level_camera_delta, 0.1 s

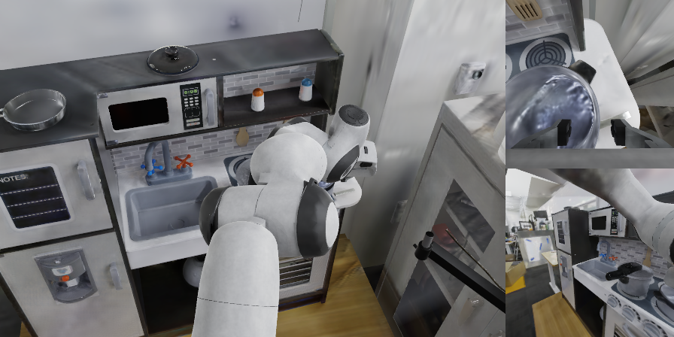R 232 935 947, -1 96 27, 100 1 -1, 46. Camera 991, 1 69 72, 100 -2 0

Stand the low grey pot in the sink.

R506505513503500498492
